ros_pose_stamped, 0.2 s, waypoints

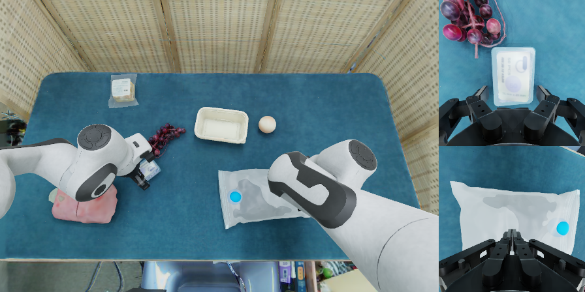R 420 -209 82, -3 27 -96, -21 94 27, 1. L 461 258 23, 1 0 -100, -72 -70 0, 80. Camera 247 -19 860, 37 1 -93, 5 -100 1
right_pose: {position: {x: 0.4202, y: -0.2089, z: 0.0816}, orientation: {x: 0.109, y: -0.984, z: -0.138, w: 0.000}}
right_gripper: {position: 0.0015}
left_pose: {position: {x: 0.4608, y: 0.2578, z: 0.0232}, orientation: {x: 0.921, y: -0.389, z: 0.004, w: 0.000}}
left_gripper: {position: 0.0798}

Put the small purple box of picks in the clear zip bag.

right_pose: {position: {x: 0.4231, y: -0.2061, z: 0.0656}, orientation: {x: 0.107, y: -0.985, z: -0.137, w: 0.008}}
right_gripper: {position: 0.0000}
left_pose: {position: {x: 0.4598, y: 0.2571, z: 0.0228}, orientation: {x: 0.921, y: -0.390, z: 0.003, w: 0.001}}
left_gripper: {position: 0.0800}
